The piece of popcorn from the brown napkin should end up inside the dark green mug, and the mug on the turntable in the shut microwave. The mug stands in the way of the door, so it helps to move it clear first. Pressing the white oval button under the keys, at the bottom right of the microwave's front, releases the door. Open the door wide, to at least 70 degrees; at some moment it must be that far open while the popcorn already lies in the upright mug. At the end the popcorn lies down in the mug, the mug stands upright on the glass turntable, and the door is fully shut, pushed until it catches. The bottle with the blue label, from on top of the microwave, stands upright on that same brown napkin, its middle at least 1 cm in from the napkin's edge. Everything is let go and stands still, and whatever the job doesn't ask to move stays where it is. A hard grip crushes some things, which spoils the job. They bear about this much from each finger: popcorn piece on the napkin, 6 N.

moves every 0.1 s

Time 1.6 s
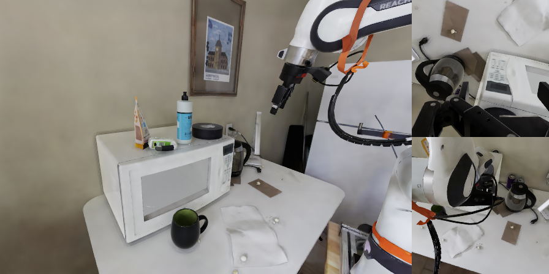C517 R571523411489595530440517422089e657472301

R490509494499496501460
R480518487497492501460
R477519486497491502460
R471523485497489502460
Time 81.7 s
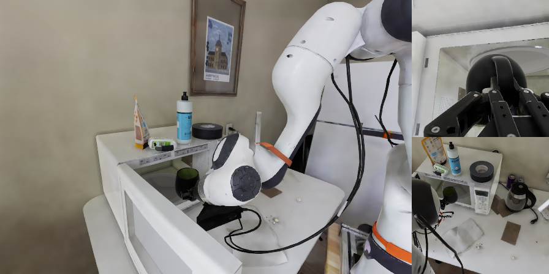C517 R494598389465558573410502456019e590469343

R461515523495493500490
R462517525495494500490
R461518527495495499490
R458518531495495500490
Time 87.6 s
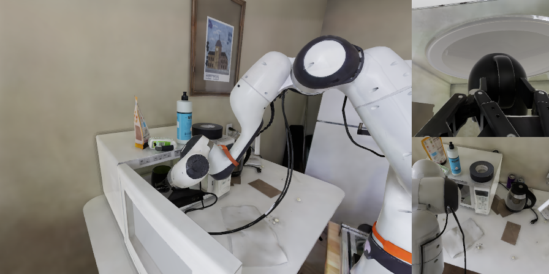C517 R464609416459561568414500449046e572489362

R514490476
R520482470499500500500
R525476467
R531473464498501500500
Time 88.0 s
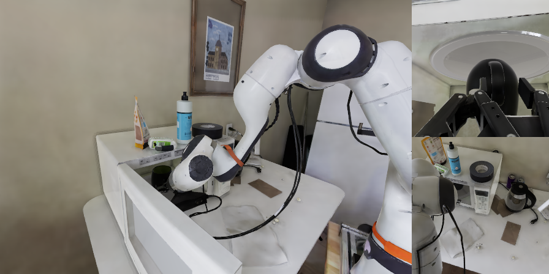C517 R468607408460563567415501448046e574485358

R527476472
R530475473497501499500
R533474473496501498500
R537472470494500497500
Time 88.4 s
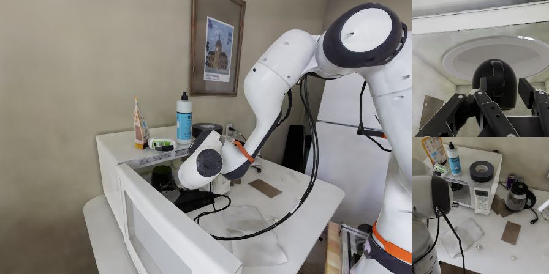C517 R475602401462565566414501450046e580478353

R529477475495499498500
R534470468493498497500
R540466461490497495500
R543457452487496493500
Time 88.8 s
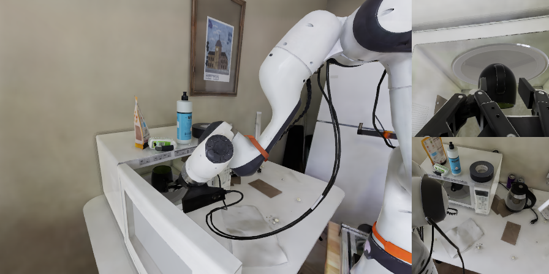C517 R483596392466572560413501450046e590471347

R544449448486495492500
R540444448486494492500
R530455462490494495500
R526457464491493495500
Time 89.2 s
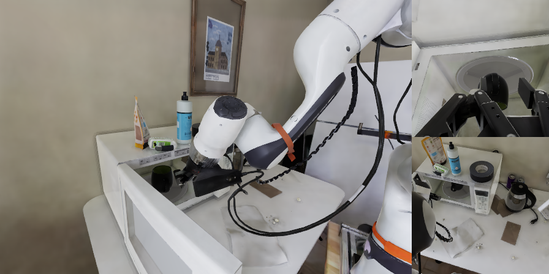C517 R492582378472583549415502448046e605463336

R520471475493494497500
R519466467490493495500
R519459460488493493500
R522449452486492491500
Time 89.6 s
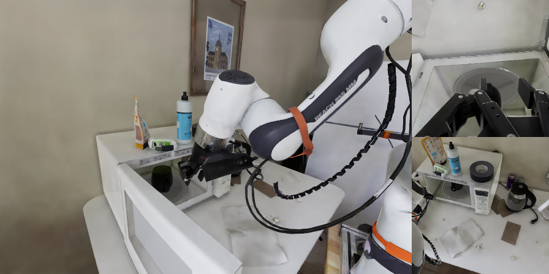C517 R497574368476590536417501444046e616460329

R524442449486492490500
R524439449486492490500
R522438451486492490500
R513455468490494494500
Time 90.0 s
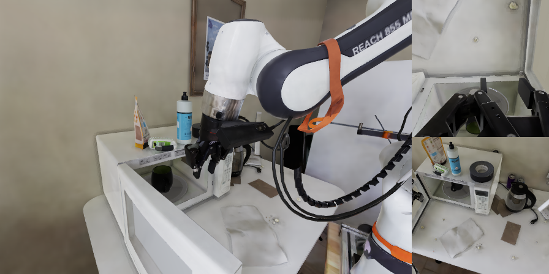C517 R505558351485597519422500438046e629460323

R505473485495496497500
R500489499
R498497504
R497498505
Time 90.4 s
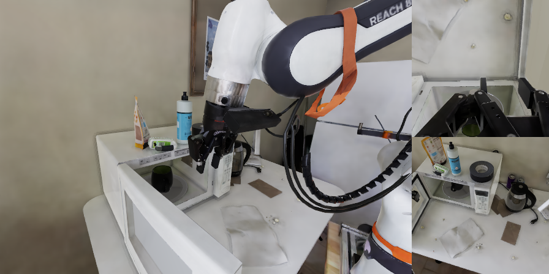C517 R507553348486598516423500436046e632460323

R496498504
R496498503
R495497502
R496498502
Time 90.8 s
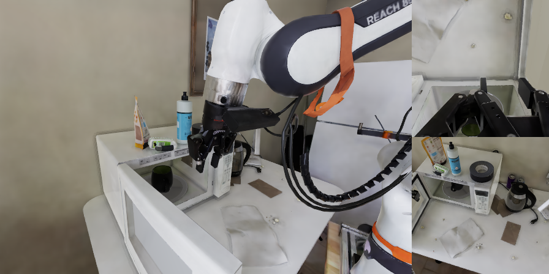C517 R506553348486598516423500436046e632460323

R497498502
R499499502
hold
hold
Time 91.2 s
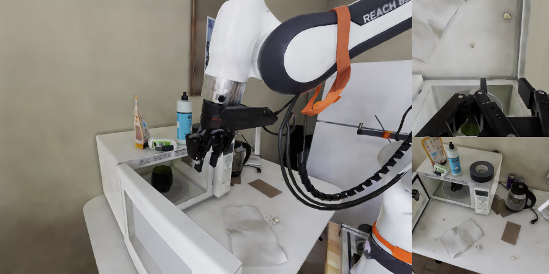C517 R506553349486598516423500436046e631460323

hold
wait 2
R495500487499500499460
R489499473497500497460
R487499471497500497460
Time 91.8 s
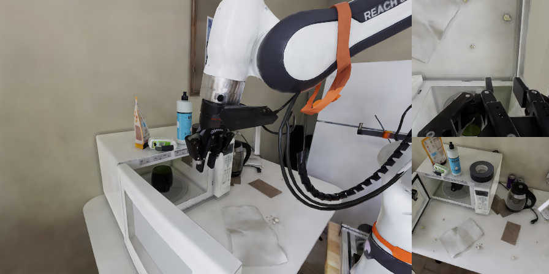C517 R505552346488598515424501435029e630460323

R483500461495501497466
R480501456494502496476
R478501450494502496486
R481501458495502497495
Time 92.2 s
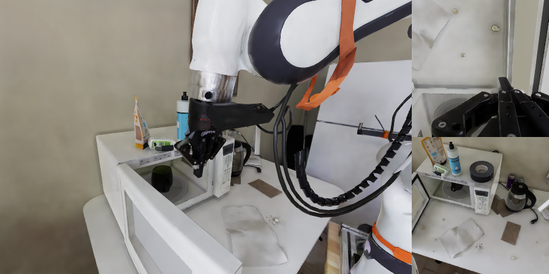C517 R501552336491599512425501434000e624460324

R480501457494502496500
R480501455493503496500
R478500451493503495500
R481500458494503496500
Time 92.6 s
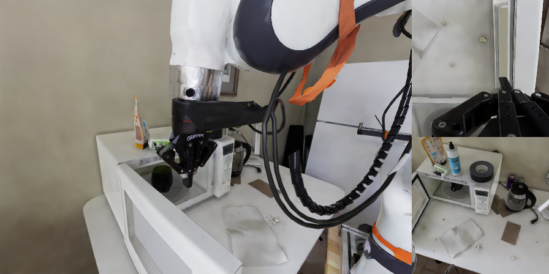C517 R496552325495600507425501434000e617460325

R480501457494502496500
R478502455494502496500
R478503453494503496500
R474511454496503497500
